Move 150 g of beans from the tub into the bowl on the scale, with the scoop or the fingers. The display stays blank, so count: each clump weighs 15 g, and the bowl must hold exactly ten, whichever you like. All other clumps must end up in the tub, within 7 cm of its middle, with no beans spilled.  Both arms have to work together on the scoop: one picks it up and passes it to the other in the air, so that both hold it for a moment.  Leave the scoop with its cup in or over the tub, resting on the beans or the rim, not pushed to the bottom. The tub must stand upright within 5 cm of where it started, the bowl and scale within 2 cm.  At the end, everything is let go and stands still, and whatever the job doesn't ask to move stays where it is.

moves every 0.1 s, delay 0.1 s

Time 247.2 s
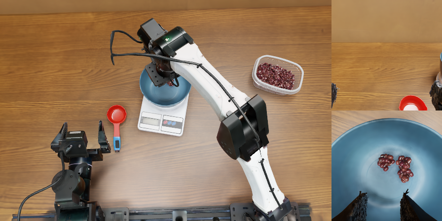C570 R501697350490598516586500550029 L446682309495511599600501505094

R538463508501512503500
R542471507500513502500
R543473507499513502500
R546474504498514502500
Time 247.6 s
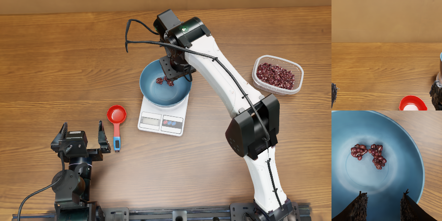C570 R513694352494599513592500540029 L446682309495511599600501505094

R534476502500510502500
R530477501501509503500
R531478498501509503500
R536479498501510503500
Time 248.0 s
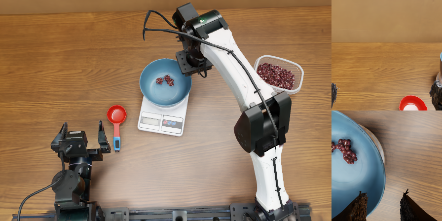C570 R524694353497600510595500530029 L446682309495511599600501505094

R539479500501512504500
R538479500502512504500
R536480501502511504500
R535481501502511504500
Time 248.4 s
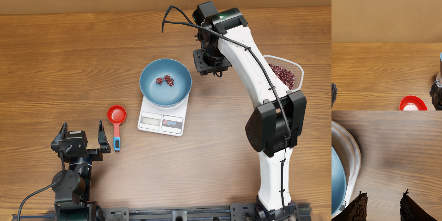C570 R537694353500600506598499520029 L446682309495511599600501505094

R535482502502511504500
R535483501503511504500
R534484501503511504500
R534484501503511504500
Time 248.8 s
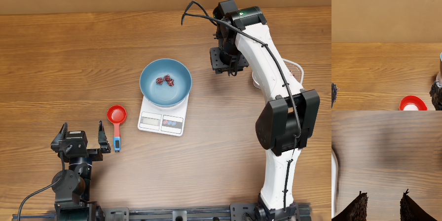C570 R549696354501600503600499509029 L446682309495511599600501505094

R533485502503511504500
R533486502503511503500
R533486502503510503500
R533488502503510503500
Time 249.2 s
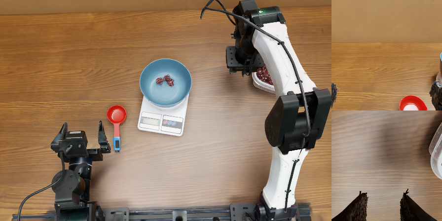C570 R560697354501600501600499498029 L446682309495511599600501505094

R534490502503511503500
R534493502502511503500
R533495502502510503500
R532498502501510502500
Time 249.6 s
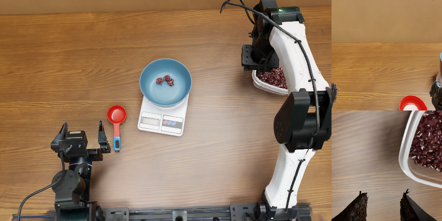C570 R571698355501600501599499488029 L446682309495511599600501505094

R532502502500510502500
R521502501500508502500
R520504502500507502500
R519504503500507502500
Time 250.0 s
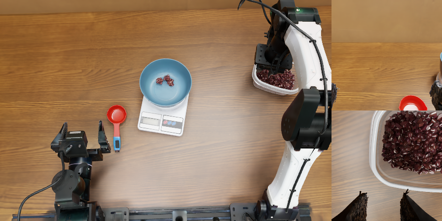C570 R580699355501600500598499479029 L446682309495511599600501505094

R521505502500507502500
R516502503500506502500
R513500504501506502500
R511498504501505502500
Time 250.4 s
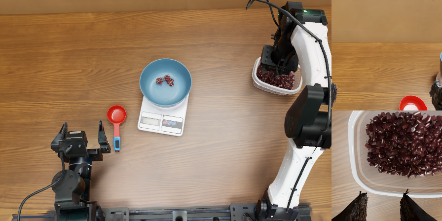C570 R586702355501600498597498474029 L446682309495511599600501505094

R513497505502505502500
R513496505502505502500
R512495505503505501500
R511495506503505501500
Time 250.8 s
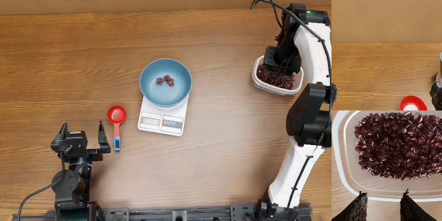C570 R588703355501600496596498472029 L446682309495511599600501505094

R511496506502505501500
R510496506502504502500
R508495505503503502500
R505493504503503502500
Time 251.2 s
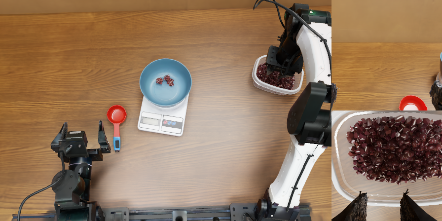C570 R590704355501600496595498469029 L446682309495511599600501505094

R504492504503502501500
R504492504503502501500
R503492504503502501500
R503492504503502501500
R502492504502502501500
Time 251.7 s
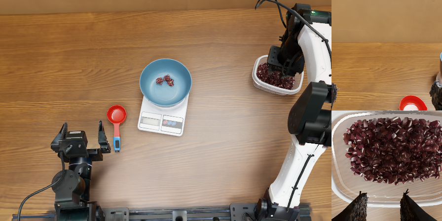C570 R591704355501600496595498468029 L446682309495511599600501505094

R500494503
R499497501
R499500498
R499500498
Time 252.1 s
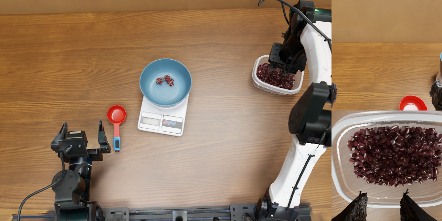C570 R592703357500600499594500467029 L446682309495511599600501505094

R499501498
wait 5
R499510498498500501500
R498519496496500502500
R497529495493500502500
